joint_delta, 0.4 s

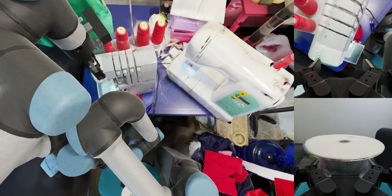R joints -126 -18 134 -124 -48 -174, -202 -1 184, -97 -20 -10, -20 98 0, 82. L joints -205 -119 115 -88 -91 17, 320 224 680, 2 -2 -100, -67 -74 0, 85. Camera 148 6 1112, 24 5 -97, 24 -97 1

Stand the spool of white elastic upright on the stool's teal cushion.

R501505499499501500460
